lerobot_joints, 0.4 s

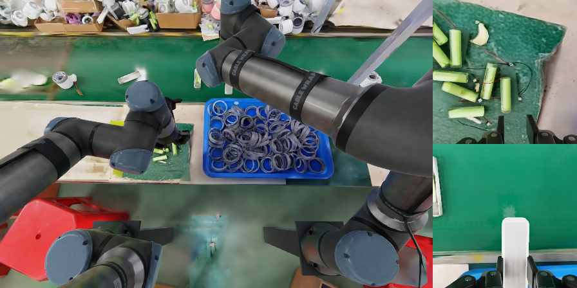R joints -51 -117 -88 -64 90 42, 586 -43 108, 1 0 -100, -5 -100 0, 27. L joints -100 -82 -135 -53 90 -22, 326 155 80, 0 -1 -100, 20 -98 1, 27. Camera 76 -1 755, 36 1 -93, 0 -100 -1
{"right_j1.pos": -50.7, "right_j2.pos": -117.1, "right_j3.pos": -88.5, "right_j4.pos": -64.3, "right_j5.pos": 90.0, "right_j6.pos": 42.0, "right_grip.pos": 31, "left_j1.pos": -100.4, "left_j2.pos": -82.3, "left_j3.pos": -135.0, "left_j4.pos": -52.8, "left_j5.pos": 89.8, "left_j6.pos": -22.0, "left_grip.pos": 31}

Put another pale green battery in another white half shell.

{"right_j1.pos": -47.5, "right_j2.pos": -132.0, "right_j3.pos": -73.3, "right_j4.pos": -64.9, "right_j5.pos": 90.3, "right_j6.pos": 42.3, "right_grip.pos": 0, "left_j1.pos": -100.3, "left_j2.pos": -81.2, "left_j3.pos": -137.0, "left_j4.pos": -52.3, "left_j5.pos": 89.8, "left_j6.pos": -22.5, "left_grip.pos": 30}
